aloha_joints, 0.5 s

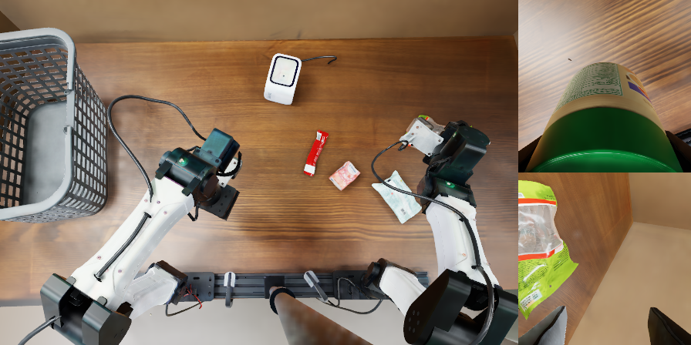R joints -22 72 37 5 13 -89, 341 -433 183, 70 -53 -47, 43 -21 88, 56. L joints -31 77 64 -75 0 -4, 191 137 156, 4 -4 -100, -46 -89 2, 67. Camera 26 33 893, 30 0 -95, -1 -100 0
[-0.533, 1.340, 1.120, -1.311, 0.007, -0.064, 0.65, -0.390, 1.252, 0.654, 0.094, 0.225, -1.548, 0.54]

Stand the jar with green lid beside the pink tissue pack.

[-0.728, 1.593, 1.418, -1.425, 0.034, -0.102, 0.60, -0.390, 1.252, 0.654, 0.094, 0.225, -1.548, 0.54]
